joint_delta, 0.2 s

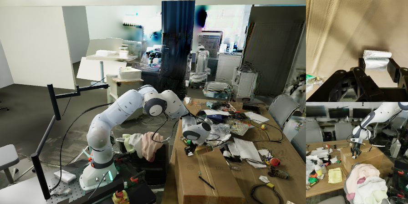R joints -23 46 12 -100 24 141 -117, 635 -70 270, 3 39 -92, -99 11 1, 41. Camera -205 -900 1215, 48 78 -41, 85 -52 0

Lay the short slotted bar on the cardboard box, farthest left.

R501504501502506506493515
